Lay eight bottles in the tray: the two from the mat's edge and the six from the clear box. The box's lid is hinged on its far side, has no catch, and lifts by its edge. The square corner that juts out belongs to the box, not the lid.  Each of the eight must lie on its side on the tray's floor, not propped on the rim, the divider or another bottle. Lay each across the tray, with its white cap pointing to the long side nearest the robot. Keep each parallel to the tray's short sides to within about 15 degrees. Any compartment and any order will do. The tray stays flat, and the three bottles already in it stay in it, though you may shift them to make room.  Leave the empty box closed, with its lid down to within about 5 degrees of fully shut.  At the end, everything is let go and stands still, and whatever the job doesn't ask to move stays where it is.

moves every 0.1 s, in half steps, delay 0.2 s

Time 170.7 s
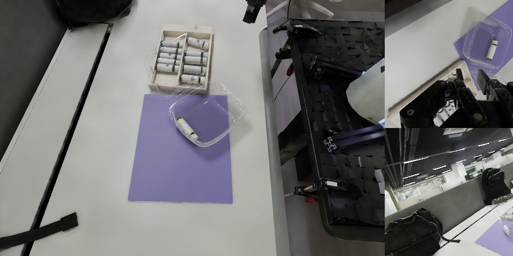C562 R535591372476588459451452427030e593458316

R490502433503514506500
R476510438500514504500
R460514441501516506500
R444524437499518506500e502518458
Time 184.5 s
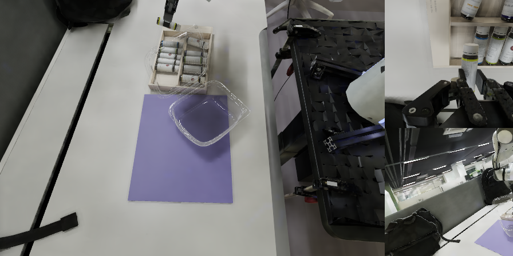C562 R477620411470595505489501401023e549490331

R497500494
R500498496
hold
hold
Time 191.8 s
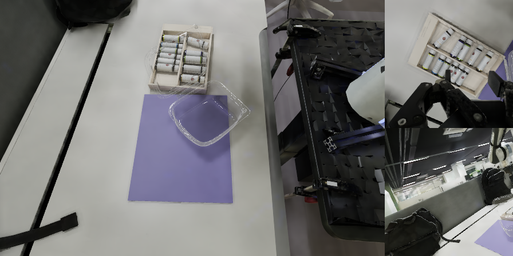C562 R501579387502600505541504409061e583461319

R475492408492478503500
R461494421496480502500
R452496434500482502500
R449494444500482502500
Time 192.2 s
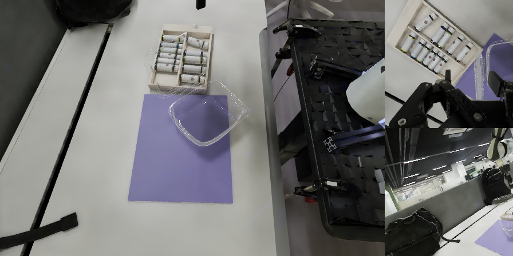C562 R498578371500600500553500415061e592457323

R457490466502488502500
R462488477502490500500
R464490483502492500500
R466492483502492500500
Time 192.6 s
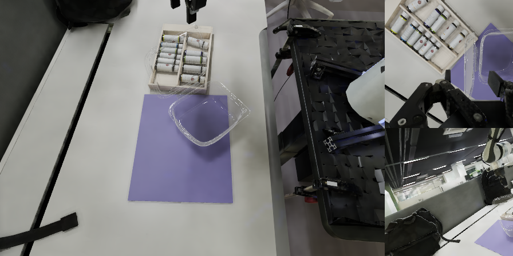C562 R492578362500600500559500419061e591457322

R470494483502492498500
R477496486502492498500
R479496490500492498500
R481496492500492496500
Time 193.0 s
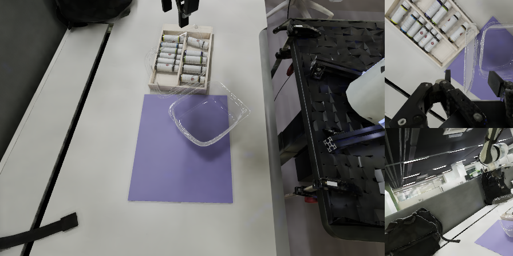C562 R488578359498600501561501421061e589458320

R483494492500494496500
R483494490500494496500
R485494491500494496500
R489494495500494496500
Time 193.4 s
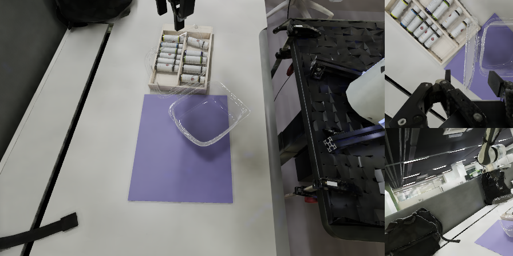C562 R486579357498600501563502422061e587459318

R494494499
R496492500
R496492500
R498492500
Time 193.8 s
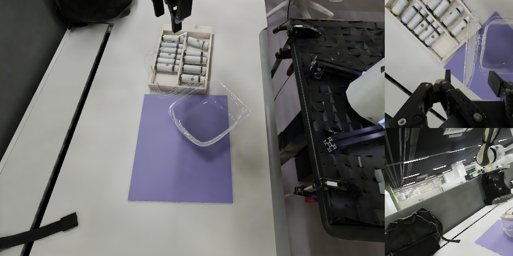C562 R485579356498600502564502423061e586460317

R496494500
R498496502
hold
hold
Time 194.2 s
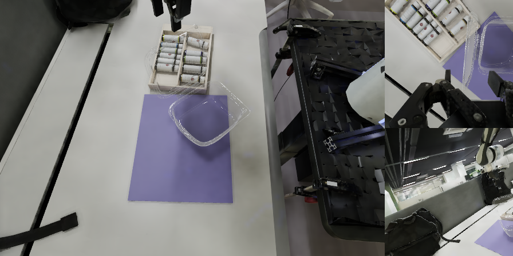C562 R485578356500600500565500424061e585460316

hold
hold
hold
hold
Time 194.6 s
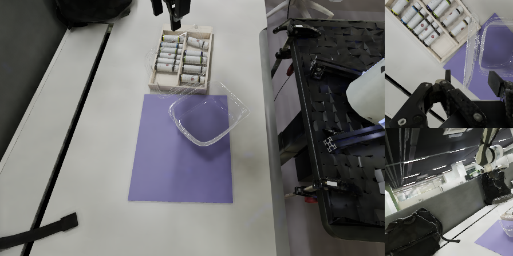C562 R485578357500600501565501424061e585461316

R502500496
R502500496
R502500496
R502500496
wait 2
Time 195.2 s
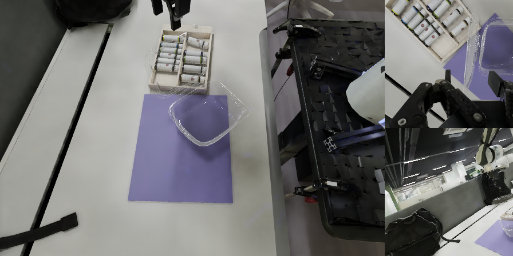C562 R485578357500600501565501424061e585461316

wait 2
R500528502
R498556504
R498584504
R497604512
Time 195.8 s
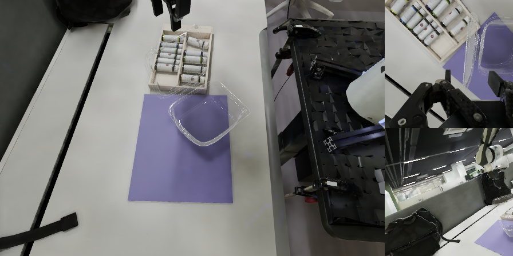C562 R485579355500600499565499424061e583461315

R495588516506500501500
R514562497508500501500
R530536473508498501500
R536518454504498504500
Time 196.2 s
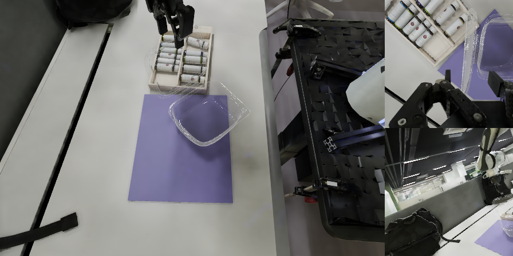C562 R487591355502600498564498423061e580464312

R547504439e563462532
R556492433503502506500e580450557
R560484434
R563488426497502506500
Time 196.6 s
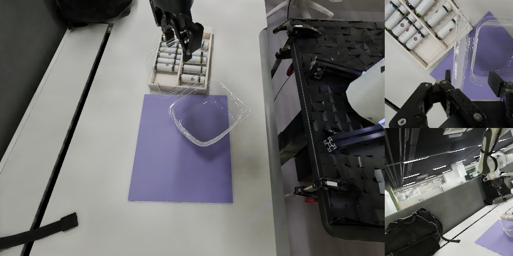C562 R494593347502600502566500425061e585462312

R565498420495502507500
R561506422493502507500
R558522414491502507500
R556532406485504507500e533492636
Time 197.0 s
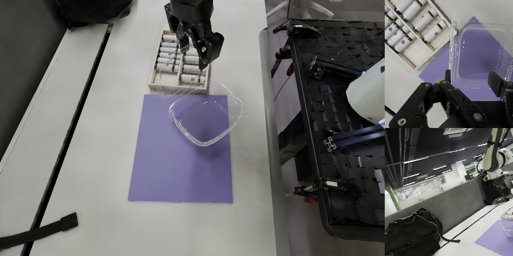C562 R502592340503600507566503425061e594457322

R546530411485504509500
R539536424491504509500
R534544435497502508500
R529548447501502508500
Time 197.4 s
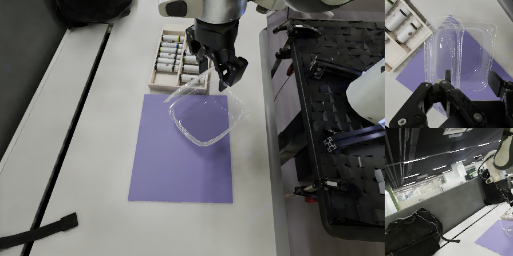C562 R512597327503600500566498425061e598455336

R526560453503504508500
R519568468507502507500
R509564491513498509500e472524330
R505570506519496508500
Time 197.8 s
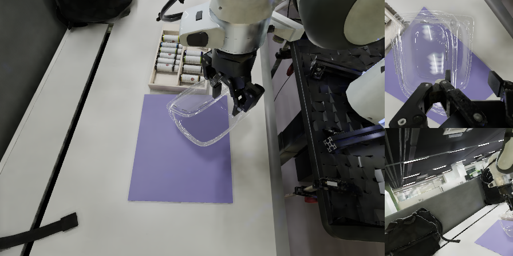C562 R518604316503600492564492423061e596456329

R504570518519496506500
R500562520514498505500
R492542523511498505500
R486532517509498505500
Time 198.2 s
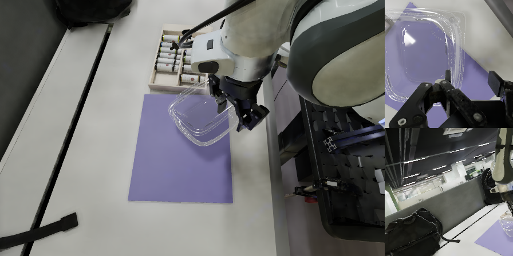C562 R522614314502600497564497423061e593459311

R481524512507498505500
R483524508505498506500
R483524508505498506500
R485526509505498506500
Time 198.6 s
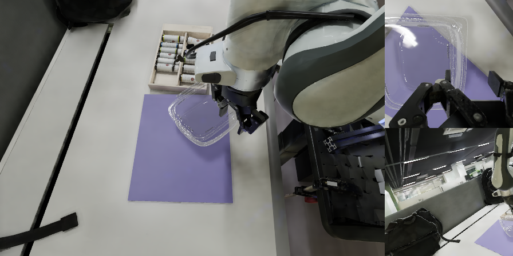C562 R522617314502600498564497423061e590461306

R485526509504498504500
R485526509506498503500
R483520510506498503500
R483514510507498505500
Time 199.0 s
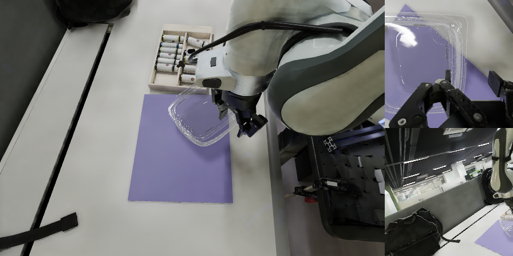C562 R523620314502600498564497423061e588463304

R483510512505498506500
R485506511505498506500
R485506511504498504500
R485504509504498504500
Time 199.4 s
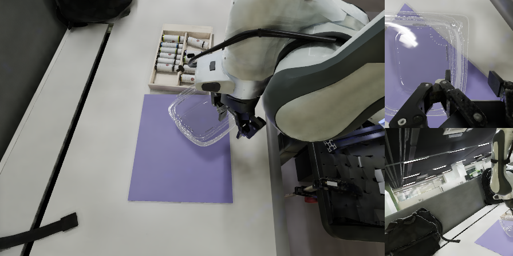C562 R522621314501600499564498423061e587464302

R489506507
R492504505
R496504504
hold
